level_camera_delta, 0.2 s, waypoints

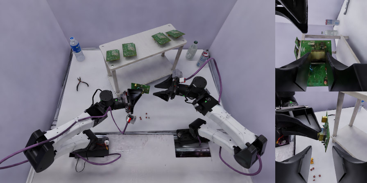R 102 644 389, -98 1 20, 20 1 98, 39. L 23 680 385, 97 8 24, -5 99 -13, 27. Camera 941, 1 86 51, 100 -1 0

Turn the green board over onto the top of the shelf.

R498498502500501501501 L505490496515503497484
